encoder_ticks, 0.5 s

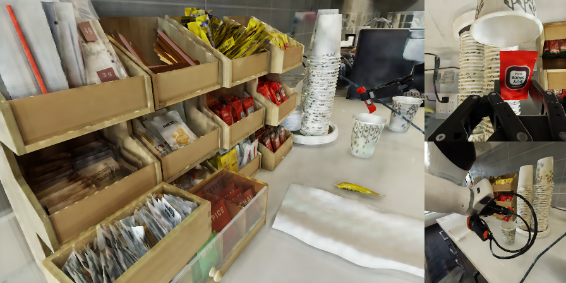R joints -25 -8 -11 -141 120 154 -137, 500 -317 184, 88 -14 -45, 16 99 -1, 44. Camera 410 501 375, 56 -71 -42, -79 -61 -2
1766,1954,1920,442,3410,3801,494,44

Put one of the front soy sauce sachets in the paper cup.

1761,1962,1914,449,3380,3811,526,44
